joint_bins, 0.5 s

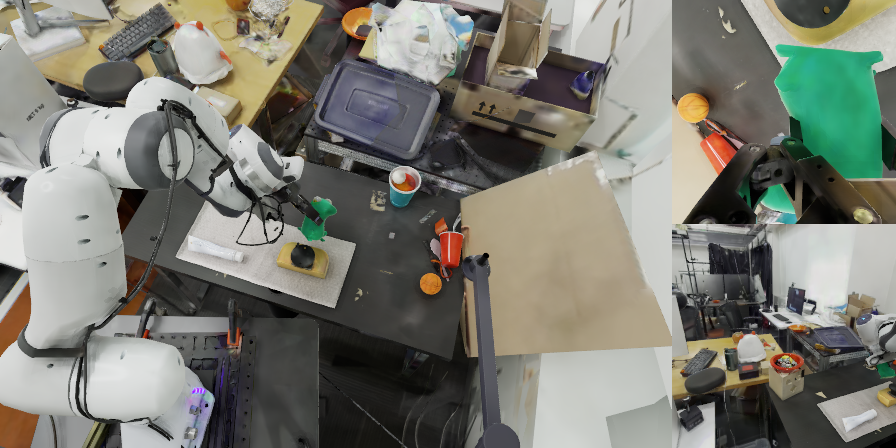R joints -4 46 -19 -115 -46 149 74, 480 -296 142, -20 -53 -82, 72 49 -49, 52. Camera -101 -346 1213, 46 -1 -89, -2 -100 0

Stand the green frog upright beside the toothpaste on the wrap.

180 134 115 125 125 115 207 39
